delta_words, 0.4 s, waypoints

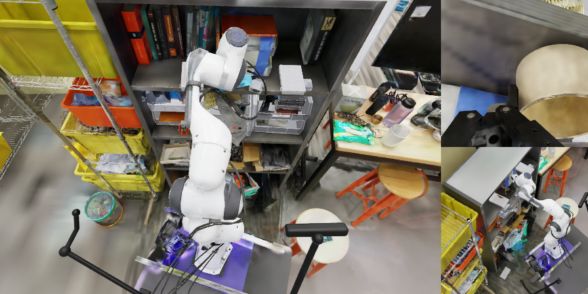R -8 698 810, -16 87 47, -95 -1 -30, 66. Camera 1232, 0 84 54, 100 0 0

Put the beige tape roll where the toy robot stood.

R right 0 tipaway 0 close 35
